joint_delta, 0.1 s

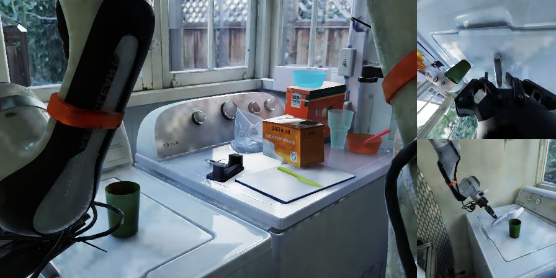R joints 25 17 7 -129 -66 132 91, 525 186 56, 44 -49 -75, 24 87 -43, 52. Camera -45 367 403, 67 -69 -28, -71 -70 0

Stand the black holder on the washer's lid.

R467397495464610489413499
